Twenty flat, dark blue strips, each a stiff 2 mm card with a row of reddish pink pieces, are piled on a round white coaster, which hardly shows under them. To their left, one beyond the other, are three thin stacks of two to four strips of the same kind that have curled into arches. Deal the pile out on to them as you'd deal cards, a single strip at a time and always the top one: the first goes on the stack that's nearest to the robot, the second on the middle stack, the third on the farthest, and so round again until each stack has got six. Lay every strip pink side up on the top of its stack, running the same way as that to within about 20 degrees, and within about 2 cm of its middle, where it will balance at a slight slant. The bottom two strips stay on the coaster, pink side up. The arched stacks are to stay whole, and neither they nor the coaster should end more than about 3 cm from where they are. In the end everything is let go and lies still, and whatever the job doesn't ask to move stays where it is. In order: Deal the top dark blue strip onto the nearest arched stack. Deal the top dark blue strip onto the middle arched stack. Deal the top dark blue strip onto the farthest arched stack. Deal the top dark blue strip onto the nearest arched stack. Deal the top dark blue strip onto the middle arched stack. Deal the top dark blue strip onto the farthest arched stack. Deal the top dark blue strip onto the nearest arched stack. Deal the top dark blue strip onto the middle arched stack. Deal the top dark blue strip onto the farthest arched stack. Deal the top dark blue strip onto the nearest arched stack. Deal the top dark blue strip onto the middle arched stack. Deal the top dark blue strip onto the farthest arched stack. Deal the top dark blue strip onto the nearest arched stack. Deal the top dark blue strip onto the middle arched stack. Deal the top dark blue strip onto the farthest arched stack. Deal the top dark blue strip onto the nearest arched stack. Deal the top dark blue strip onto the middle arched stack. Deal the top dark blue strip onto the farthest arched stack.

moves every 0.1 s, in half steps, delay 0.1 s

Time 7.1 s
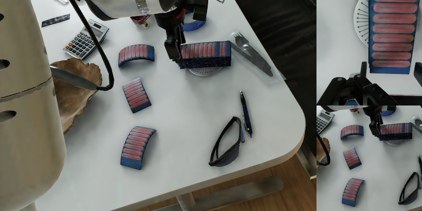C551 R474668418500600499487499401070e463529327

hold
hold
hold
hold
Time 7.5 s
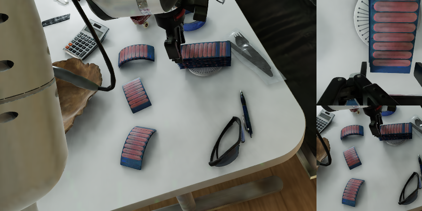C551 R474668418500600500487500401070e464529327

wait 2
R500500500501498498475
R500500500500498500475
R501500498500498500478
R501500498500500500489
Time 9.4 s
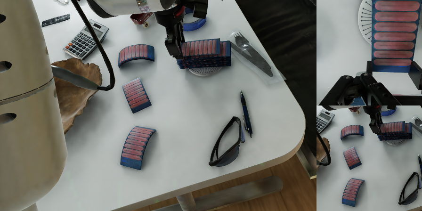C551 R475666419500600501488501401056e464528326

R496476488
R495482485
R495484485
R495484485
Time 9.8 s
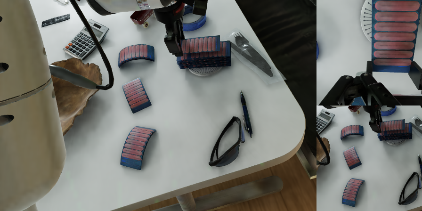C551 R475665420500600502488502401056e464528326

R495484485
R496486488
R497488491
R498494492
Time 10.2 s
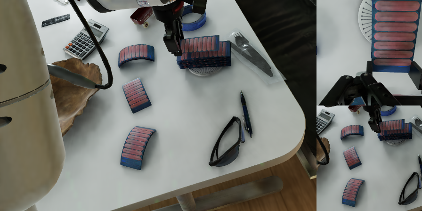C551 R474663419500600500488500401056e463527325

R497500493
R499502494
hold
hold
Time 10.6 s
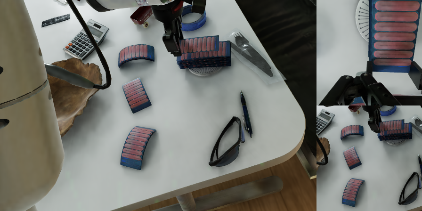C551 R474663418500600500488499401056e463526324

hold
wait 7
R492502487501494498490
R485502471501486498490
R474502445502474497490
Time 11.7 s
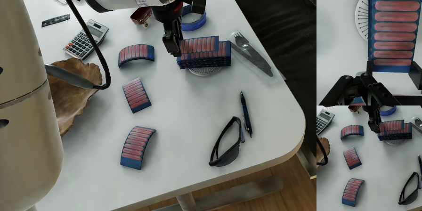C551 R474663417500600500489500401056e463525324

R467500423503464495490
R473498428502466494490
R474496419503462492490
R474494416503458492490
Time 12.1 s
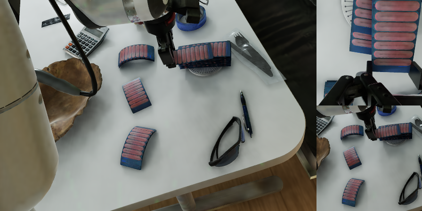C551 R468664409500600501504501400056e462522320

R479494426503464492490
R475494421503462492490
R473492418504458493490
R478492428504464493490
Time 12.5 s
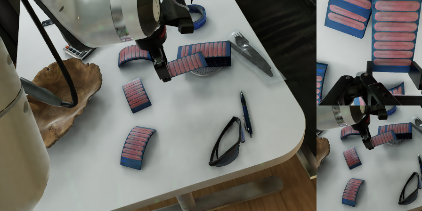C551 R463665398502600502522502403056e460517315

R477492423504462493490
R473492420504460493490
R477492432504464493490
R476492427504462493490
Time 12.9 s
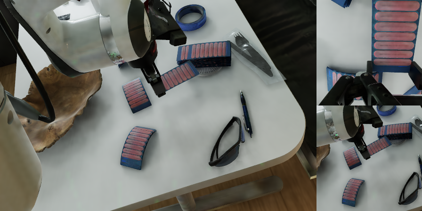C551 R458665387503600504540503408056e458513310

R474490423504458493490
R478490435504464493490
R474490430504462493490
R473490428504460493490
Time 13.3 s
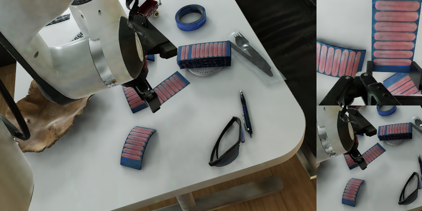C551 R454666376504600506556503417056e457510305

R476490439504464493490
R472490434504462493490
R467490430504458493490
R472490441506464494490
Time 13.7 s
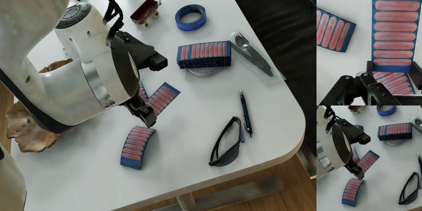C551 R449666365505600508570502429056e455507300

R472490436506462494490
R470490433506460494490
R475492443506468494490
R473500446506470494490
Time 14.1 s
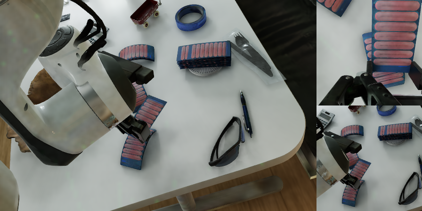C551 R444666354505599510584501446056e453506296

R476506456505474496490
R479512462505476496490
R483514475504480498490
R489522491504486498490
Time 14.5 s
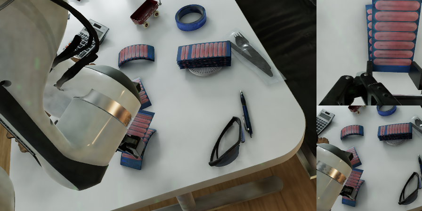C551 R441667345505599512591500460056e453505295

R494526506503492499490
R498530518
R500532522502498501490
R501534524
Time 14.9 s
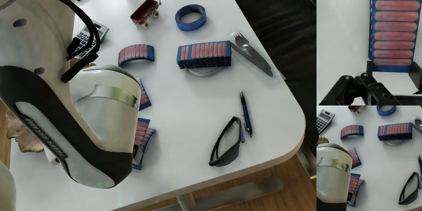C551 R439669342505599513594500465056e453506298

R502534523502498501490
R501532524
R499526523
R496518524
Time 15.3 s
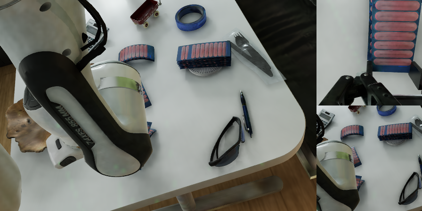C551 R440672341505599514594500466056e453509303

R499514523
R500510522
R500508522
R500508522
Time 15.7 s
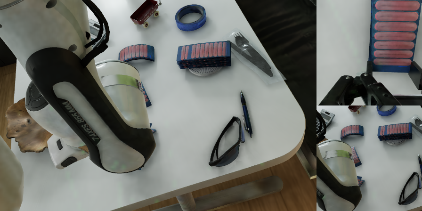C551 R439674342505599513594500466056e453510305

R500508519502498501514
R500506512500498500514
R498504506500498500514
R497502501500500500505
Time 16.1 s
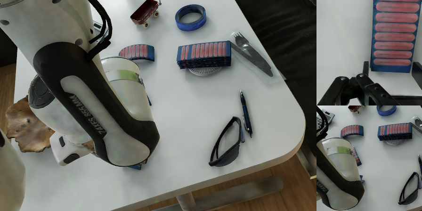C551 R440674344505599514594500466068e453511307

hold
hold
hold
hold
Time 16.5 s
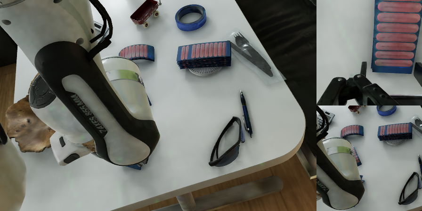C551 R439675344505599514594500466070e453511308

hold
R503498499
R503498499
R503498499
R503498499
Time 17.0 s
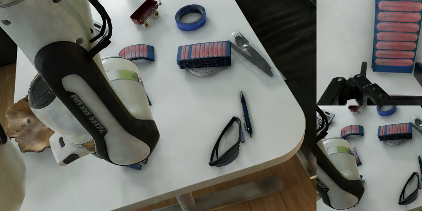C551 R439675344505599514594500466070e453511308

R502496501
R502496501
R503480499
R503464499500504500500
R521448516499516502500
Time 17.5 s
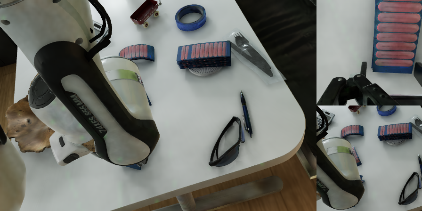C551 R439674345505599514594500466070e453511307

R542438527499526502500
R562446541498534503500
R579458547498538503500e513472439
R582472542496536502500
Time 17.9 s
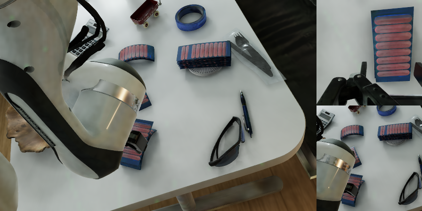C551 R441668352505599514589502454070e453507300

R589484544494536501500
R584492543492536502500
R570498539492532502500
R565502547492532502500
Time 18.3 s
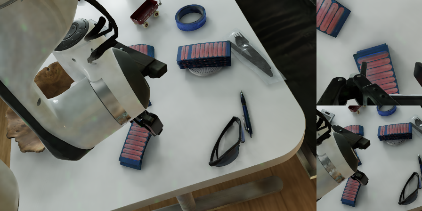C551 R453664361505599513578504437070e455506297

R564506552491532503500
R558510550489530505500
R560514554489530505500
R560518558488532507500
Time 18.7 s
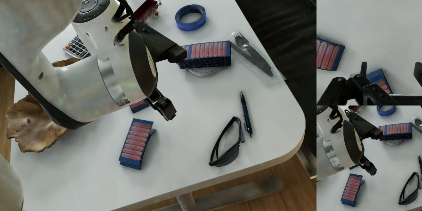C551 R463662370507599512565505425070e457506298

R553520554488530507500
R554520557490534508500
R554520560489536510500
R550520555489536510500
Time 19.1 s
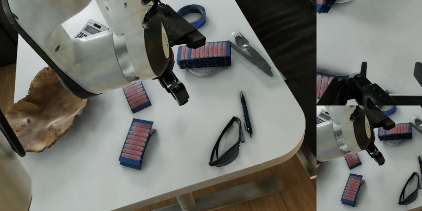C551 R472661379507599510553505415070e461509302

R553520558489536510500
R556522561491538511500
R552522556491536511500
R555524558491538511500
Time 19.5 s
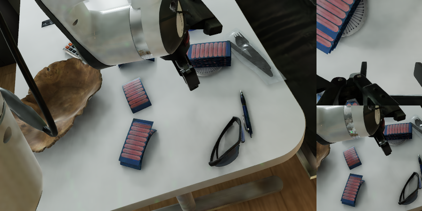C551 R481661389506599508537505407070e464512307

R557524559491540511500
R552524556491536511500
R553524558491538511500
R555524562491538511500
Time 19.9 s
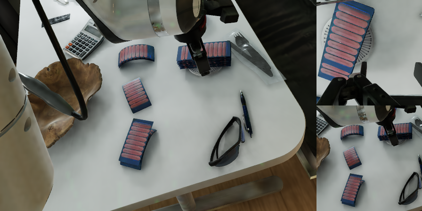C551 R490660398506600506520505402070e468516312

R550526559491536511500
R545530556491534511500
R538536549492530512500
R532538542492528512500
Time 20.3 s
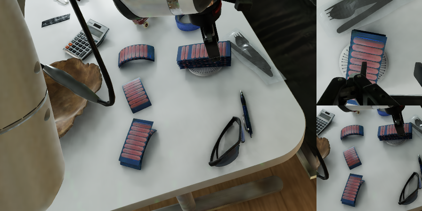C551 R498660407505600504503504400070e471521317

R526538534492524512500
R519536526492520512500
R511538517493514510500
R503540509493510510500
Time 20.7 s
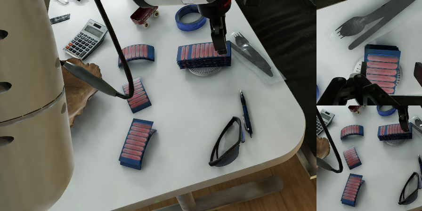C551 R503661413504600503492504400070e473525321

R499542502492508509500
R498544499492506509500
R498544499493506510500
R498544499495506508500
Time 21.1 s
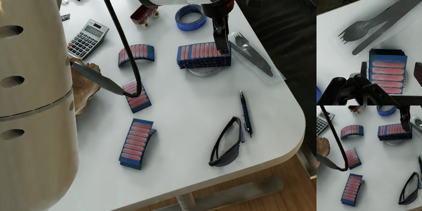C551 R505664415504600503490503401070e474528323

R495538497495504508500
R493532496495504508500
R493526496495504508500
R493524496495504508500
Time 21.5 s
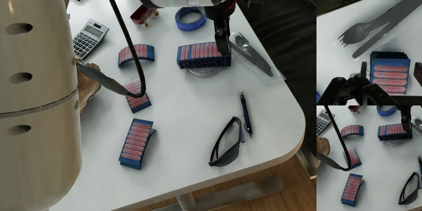C551 R505666415503600502489503401070e475530324

R493524493495504508500
R491524492495502508500
R493522493496502507500
R496514495
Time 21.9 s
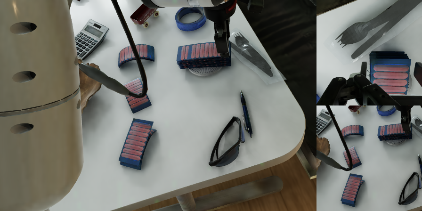C551 R505668415501600501487501401070e475531325

R498506499
hold
R502496501
R501496498
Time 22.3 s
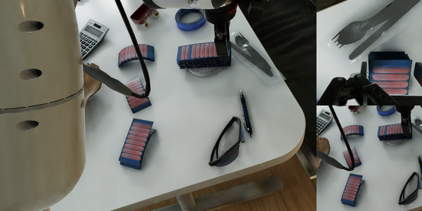C551 R504669415500600500486500401070e476532326

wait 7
R502498497
R505498496
R505498496500500500493
R505498496500500500493
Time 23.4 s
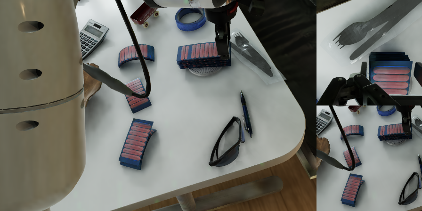C551 R505669415500600500487500401069e476532326

R501498498500500500477
R498498499500500500483
R498498499500498500485
R498498499500498500489
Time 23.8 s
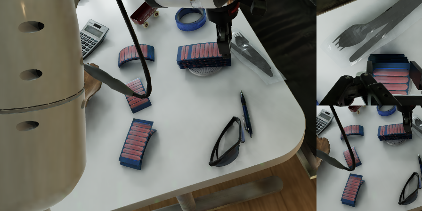C551 R505669415500600500487500401056e476532325

R498492499500500500489
R498486499500500500489
R498474499
R497466498
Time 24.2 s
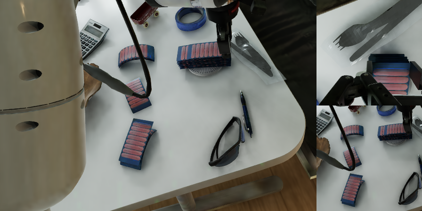C551 R505668415500600500487500401056e476531325

R497466498
R497472498
R496482495
R494492494
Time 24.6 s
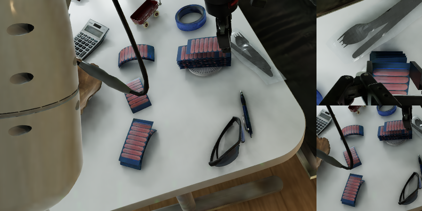C551 R506664415500600500487500401056e475530324

R494496494
R494498494
R496498495
R495498497
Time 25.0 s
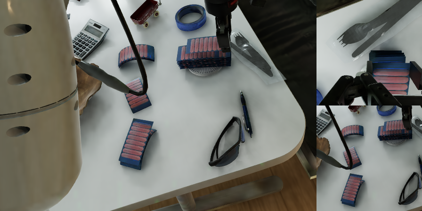C551 R506664415500600500487500401056e475529324

R497498498
hold
hold
hold
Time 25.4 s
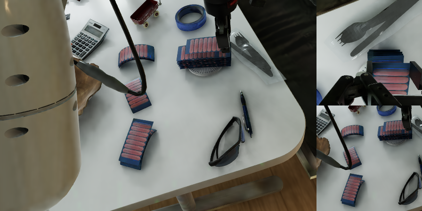C551 R505663414500600500487500401056e475529323

hold
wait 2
R484500495498508499490
R467500488499514497490
R442500476498528496490
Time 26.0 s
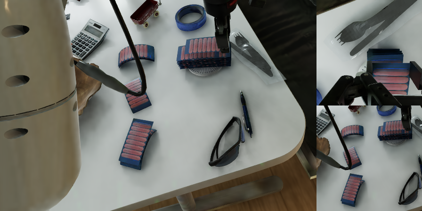C551 R504664414499600500486499401056e475528323

R422500470497538493490
R428498472498536492490
R427496469498540492490
R430496464498544489490
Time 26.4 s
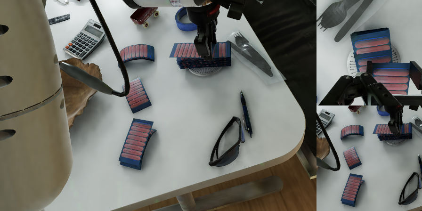C551 R493664410499600497472497404056e470525322

R444496468499538490490
R440496468499540490490
R435494467499542490490
R445494471499538490490
